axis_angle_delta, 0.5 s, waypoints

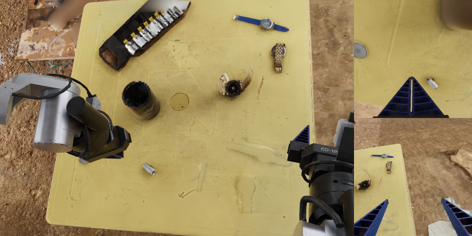R 440 -203 166, 80 16 -57, 18 -98 -2, 103. L 246 238 54, 0 -2 -100, 65 -76 2, 5. Camera 209 -135 857, 20 32 -93, 40 -89 -22

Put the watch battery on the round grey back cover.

left position: -3.9 11.1 -2.4; rotation: 0.91 0.16 -0.39 1.3; gripper: 0.0
